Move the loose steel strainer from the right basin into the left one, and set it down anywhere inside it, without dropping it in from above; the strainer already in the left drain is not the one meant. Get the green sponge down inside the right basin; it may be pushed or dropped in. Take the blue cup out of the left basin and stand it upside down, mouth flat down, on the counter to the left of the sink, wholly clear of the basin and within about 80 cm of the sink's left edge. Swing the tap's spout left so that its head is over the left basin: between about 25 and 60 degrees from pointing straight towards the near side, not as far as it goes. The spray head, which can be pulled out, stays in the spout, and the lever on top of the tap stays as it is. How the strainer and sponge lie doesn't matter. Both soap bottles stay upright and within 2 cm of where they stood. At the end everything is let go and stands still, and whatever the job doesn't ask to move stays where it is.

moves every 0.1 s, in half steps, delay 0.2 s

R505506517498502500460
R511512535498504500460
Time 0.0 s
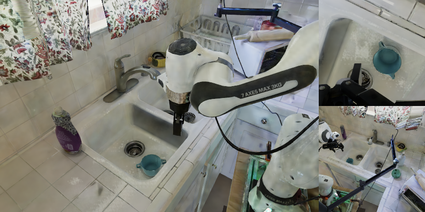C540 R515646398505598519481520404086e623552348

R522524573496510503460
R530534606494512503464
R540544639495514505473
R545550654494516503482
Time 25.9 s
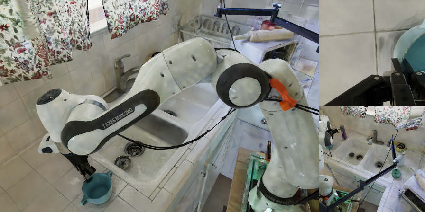C540 R435676362512599492576486437009e542575373

R495486493498500502516
R497484494498500502507
R499488496
R504492499
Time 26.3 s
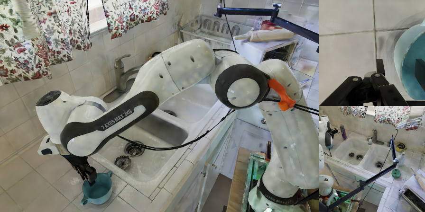C540 R435677361512599492576486437039e542576373

R506496501
R507496503
R507496503
R507498503
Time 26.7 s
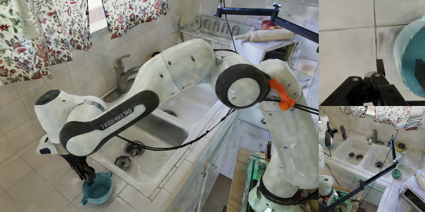C540 R434676361511599491576486437039e542576373

R506498501
R508498499
R508498499
R508498499
R508500500
R506500501
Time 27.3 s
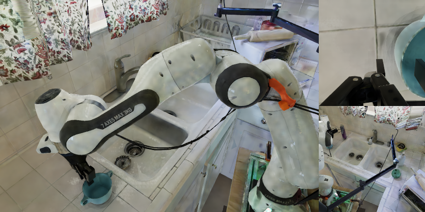C540 R434675361511599491576486437039e542576373

R506502501
hold
hold
hold
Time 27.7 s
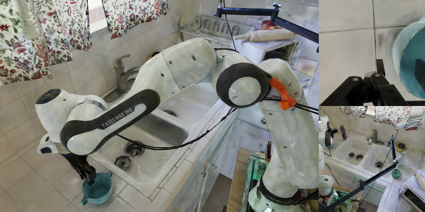C540 R435675361511599491576486437039e542575373

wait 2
R496478501
R494456503
R507436513488500512500
R516424521478500524500
R538442531465498539500
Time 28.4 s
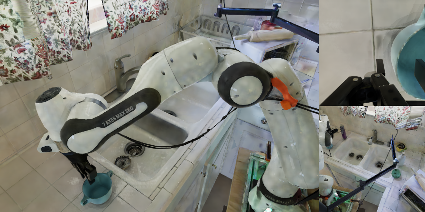C540 R435673361511599491576486437039e544573373

R559468542459498551500
R578490546457498555500
R591502550458498559500
R588508547460500558500
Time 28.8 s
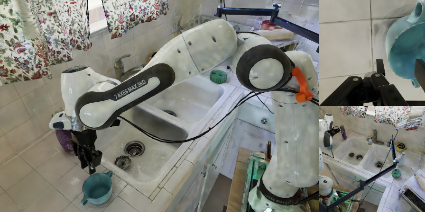C540 R438664365493595471578487439039e556565376

R581508544460502558500
R562514535460502556500
R544516526457502555500
R528520517453502552500
